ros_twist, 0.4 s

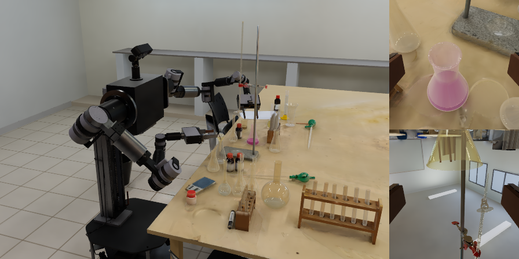R 410 90 177, 85 53 0, -53 85 0, 71. L 537 484 169, 33 -74 -59, -91 -42 2, 74. Camera 951 -1674 874, -32 88 -34, 94 35 0

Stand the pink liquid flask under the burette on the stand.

right_twist: {linear: {x: 0.000, y: 0.000, z: 0.000}, angular: {x: 0.00, y: 0.00, z: 0.00}}
right_gripper: {position: 0.071}
left_twist: {linear: {x: 0.011, y: 0.040, z: -0.047}, angular: {x: -0.02, y: -0.07, z: 0.04}}
left_gripper: {position: 0.074}
